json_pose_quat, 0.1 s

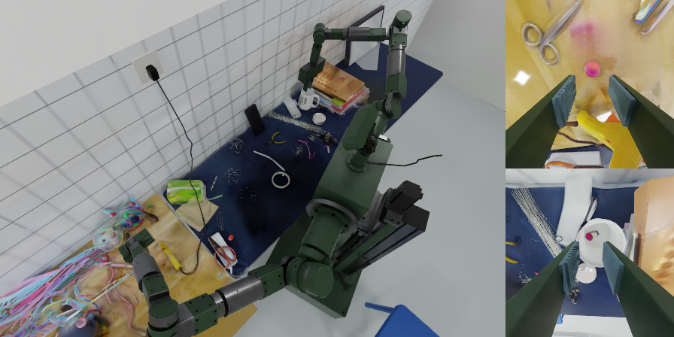R 384 -574 152, 2 3 -100, -27 -96 -3, 28. L 495 588 48, -1 0 -100, 87 -49 -1, 40. Camera 51 574 1162, 27 -45 -85, -86 -51 0
{"right": {"position": [0.384, -0.574, 0.152], "rotation": [0.016, -0.991, 0.135, -0.005], "gripper": 0.028}, "left": {"position": [0.495, 0.588, 0.048], "rotation": [0.004, -0.864, -0.503, 0.006], "gripper": 0.040}}

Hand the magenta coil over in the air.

{"right": {"gripper": 0.027}, "left": {"position": [0.496, 0.589, 0.036], "gripper": 0.039}}
